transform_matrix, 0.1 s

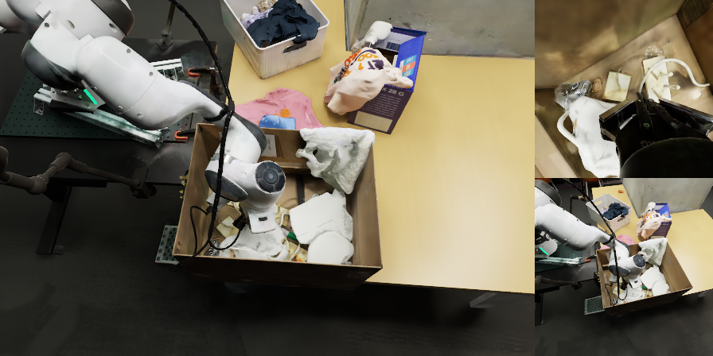R 515 -351 42, -23 10 -97, 44 90 -1, 6. Camera 621 -731 1046, -5 46 -89, 99 10 0
matrix: -0.868 0.442 -0.226 0.515 0.431 0.897 0.095 -0.351 0.245 -0.015 -0.969 0.042; gripper: 0.006

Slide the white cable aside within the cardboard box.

matrix: -0.819 0.526 -0.227 0.524 0.508 0.850 0.137 -0.342 0.265 -0.003 -0.964 0.045; gripper: 0.000
